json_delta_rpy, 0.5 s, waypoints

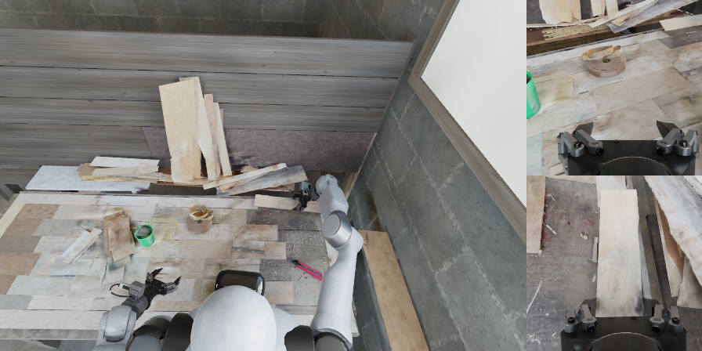R 745 -172 38, 26 42 -87, 96 -3 28, 67. L 298 341 93, 79 -20 -59, -26 -96 -2, 90. Camera -107 -40 1199, 67 3 -74, 8 -100 3

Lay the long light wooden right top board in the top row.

{"right": {"position": {"x": 9.9, "y": -14.6, "z": -3.7}, "rotation": {"roll": -2.2, "pitch": -2.2, "yaw": 5.1}, "grip": 0.59}}
